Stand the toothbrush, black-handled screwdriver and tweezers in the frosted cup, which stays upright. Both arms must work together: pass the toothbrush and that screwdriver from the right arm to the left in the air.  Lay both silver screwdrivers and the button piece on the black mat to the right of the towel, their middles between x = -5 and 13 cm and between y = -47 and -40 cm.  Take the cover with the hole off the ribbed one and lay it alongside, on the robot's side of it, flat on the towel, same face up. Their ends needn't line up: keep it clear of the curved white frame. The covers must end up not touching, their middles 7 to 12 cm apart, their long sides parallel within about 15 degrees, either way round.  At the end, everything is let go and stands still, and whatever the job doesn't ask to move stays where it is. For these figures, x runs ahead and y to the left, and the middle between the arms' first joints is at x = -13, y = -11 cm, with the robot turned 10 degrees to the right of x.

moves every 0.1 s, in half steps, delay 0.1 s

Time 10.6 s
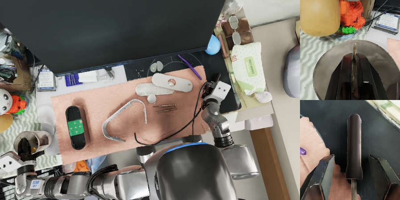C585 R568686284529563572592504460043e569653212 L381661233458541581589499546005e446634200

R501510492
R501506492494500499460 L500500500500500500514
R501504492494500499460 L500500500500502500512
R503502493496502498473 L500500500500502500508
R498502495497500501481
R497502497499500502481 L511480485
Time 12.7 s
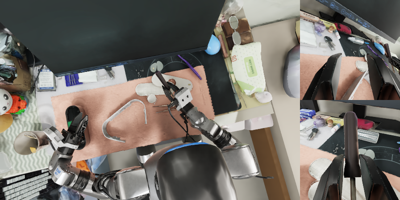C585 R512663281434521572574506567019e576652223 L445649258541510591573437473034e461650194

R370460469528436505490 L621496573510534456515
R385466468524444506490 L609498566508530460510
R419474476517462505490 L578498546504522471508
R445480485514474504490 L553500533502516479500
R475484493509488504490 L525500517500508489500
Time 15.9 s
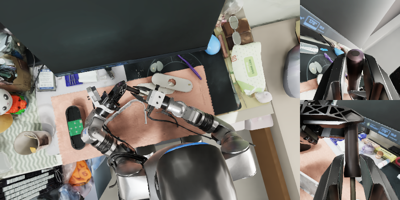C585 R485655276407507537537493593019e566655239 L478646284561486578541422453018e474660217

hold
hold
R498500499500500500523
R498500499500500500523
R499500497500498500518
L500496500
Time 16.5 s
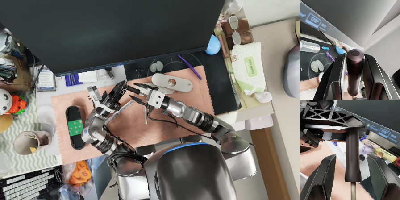C585 R485655276407507537537493593040e566655239 L478647284562488578542422454018e474660217

L500496500
L500496500
hold
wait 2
R523500492
R548500485
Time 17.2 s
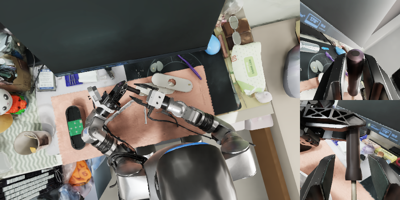C585 R486656276407508536536493593042e567654238 L478646284562487578542422454018e474660216

R571504497493508495500 L480498476503494499490
R581504515490514493500 L457498453507488499490
R596520541483520484500 L427482427519462502490
R606534558477526477500 L408464415531440504490
R613540566473530476496 L389452407532424511490
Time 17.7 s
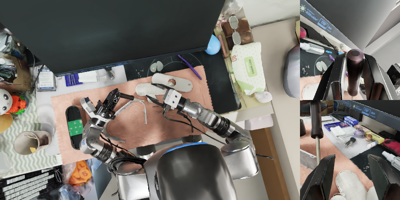C585 R503659278412519543543496590042e578651234 L469645275550481585547423456018e475660209

R615542566471532472500e532480492 L379450407527420518490
R620544566471532472500e525482498 L369452409511422526490
R622546565469534470500 L363458413494424530490
R628552563468536467500 L361462423471432533490
R629552559468536467500 L361468432455438533490
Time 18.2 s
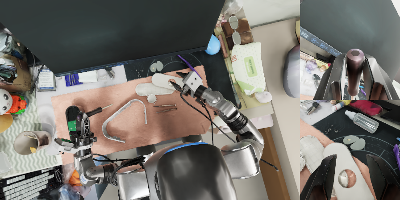C585 R527669291430547554562502579038e585646234 L441635255500475597577438484018e478660201

R617548552471532470500 L369476446441446531490
R603544544476530475500 L375486456434452528490
R573538529483520484500 L379494462426456525490e411418453
R549534519489514489500 L380498464425458522490e421404456
R528518512496508494500 L372496465429464520490
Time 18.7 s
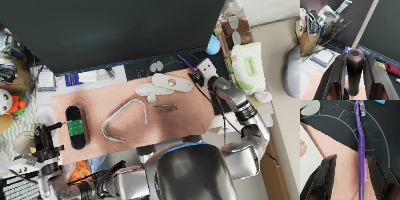C585 R546678299450568554575503566038e588642239 L414628246467515593587468536018e458647194

R518506510502504496500 L356494460433466519490
R512500507 L352496454452470516490
R512500507 L360498456469478511490
R513500505 L395500462486486507490
R513500505 L426498469493490506490
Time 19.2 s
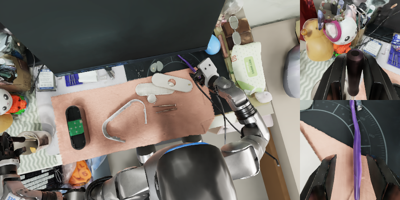C585 R547680300451569554576503565038e588642239 L387627240450544574582496558018e446625190

R511498505 L462498477497494503490
R508498506 L479494487497496503490
R506498502 L491494492496496505490
R504500502 L494492493496496505490
L494492493496498505490
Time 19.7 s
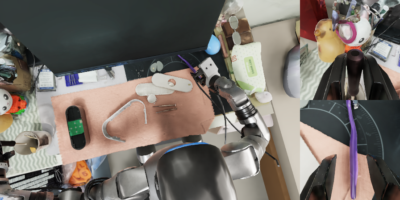C585 R549680300453569555577502564038e588642239 L381628238448544573580496559018e445620192

L494492493
L493492495
L496492498
L498496499
hold
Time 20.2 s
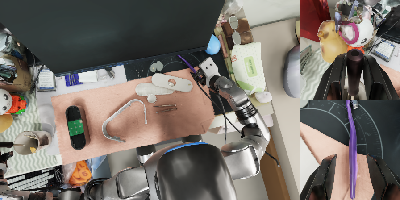C585 R549680300453569555577502564038e588642239 L380627237446544572580498560018e445620192

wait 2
R503516499498502499500 L500526500
R503532499 L500550500
R502540496498504499500 L501578503
R500538496 L502588505
R499524497 L502592505
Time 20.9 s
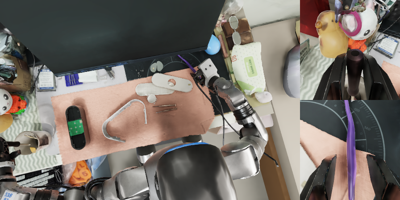C585 R550684300454570556578502562038e587643238 L380637236446545572579498561018e446625191

R499512497 L502588505
R498508495497500501462 L501572503
R499508493497500501462 L500558500
R499508493498500499478 L500542500
R497508492496498500488 L500538500
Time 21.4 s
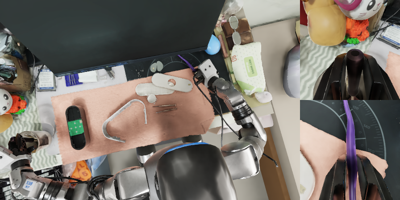C585 R550686301454568557579501562012e586644238 L380653237447544572580498560018e449634192

R499508493496500500489 L502524501
R499508493496500500489 L502514501
R498506495 L501506503
R499506493 L501504503
R499506493 L502504501
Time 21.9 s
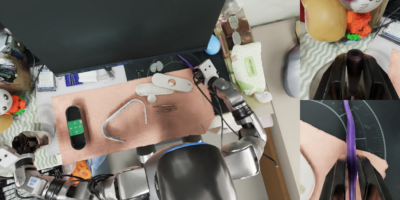C585 R550686301454568557579501562012e586644238 L380656237446544572580499560018e449635192

R499506493
R499506493
R498506495
R492486492497496501490 L502502501500500500526
R486468492 L502502501500500500526
R460448483499486506490 L500500500500500500520
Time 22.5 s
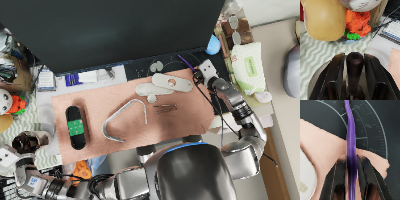C585 R549685299454570555578502563012e586644238 L380656237447545572580499560032e450635192

R437432484506478511490
R411430475511468515490 L516486478
R397436467510462517490 L533470458
R387444458509460519490 L566452452506502496500
R384448455507458518490 L589442460513506495500
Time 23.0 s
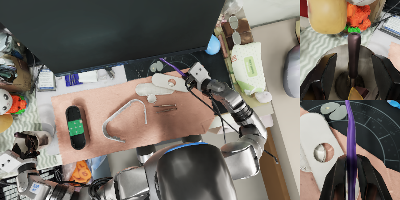C585 R534675293439566544564507577012e585643241 L384655231447547571580499560043e453636187

R385452453507460520490 L609456499526518479500
R386456451507460520490 L616470534536528466500
R387460448507460520490 L624490561543534449500
R389462449509460519490 L626502567545536441500
R390466447511462520490e440520522 L632506573545538436500
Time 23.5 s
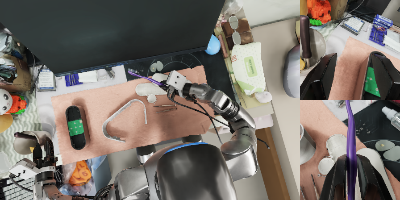C585 R509667282420555523536513593012e577646247 L408650234470539587584467544043e462640179

R389468449510464522490e435518520 L636508573541538435500
R393472450511464520490 L641506573538536431507
R397476452511466520490 L643506574536536431507
R408480456509470519490 L634504568531534433507
R422482463510474517490 L626502560526532439505
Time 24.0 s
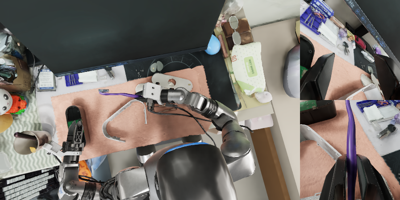C585 R486663270409542501507512599012e564649252 L437652251508513599561421506050e468651186

R445484476510482513490 L595500543519524456500
R461484484508488512490 L570498530513518471500
R476484494505494509490 L537498516506510485500e509500493
R486482498506496507490 L521496507504506491500e503496488
R490480502506498507490 L511494505504504495500
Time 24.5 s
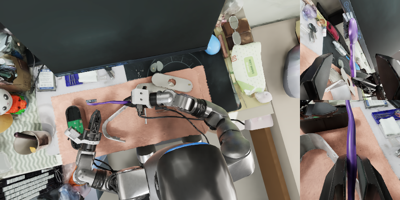C585 R477663266408538493497511599012e558649253 L452653259522500598539408492053e474657192

R493480501506498507490 L507494503504502495500
R493482501506498507490 L507496503
R493482501506498507490 L506496502
R493484501504498506490 L504498502
R496490500
